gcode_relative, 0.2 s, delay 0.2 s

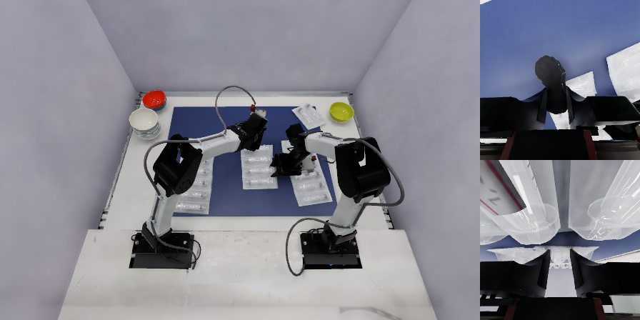R 291 -128 20, -4 28 -96, -100 -9 2, 43. L 419 -34 57, 66 -19 -72, -29 -96 -1, 35. Camera -113 14 851, 48 0 -88, 0 -100 0

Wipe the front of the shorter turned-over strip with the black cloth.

T1 G91 G1 X3.7 Y3.0 Z8.3 A1.0 B-0.8 C0.0 S43.2
T2 G91 G1 X0.4 Y1.0 Z23.2 A-0.4 B-0.4 C0.0 S24.3
